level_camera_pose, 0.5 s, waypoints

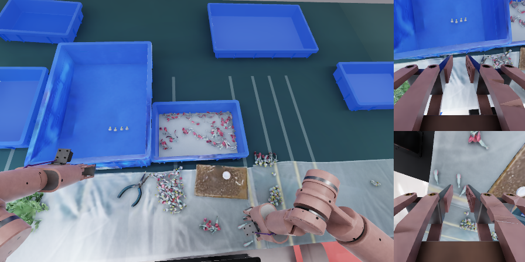R 213 698 15, 0 100 1, -40 -1 91, 25. L -269 565 151, 1 93 37, 100 0 -3, 25. Camera 755, 6 90 43, 100 -6 0
R553674254500600501460499591025 L433641288501593537600500497025

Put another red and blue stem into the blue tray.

R551683252501600501457499590026 L433641288501593537600500497026
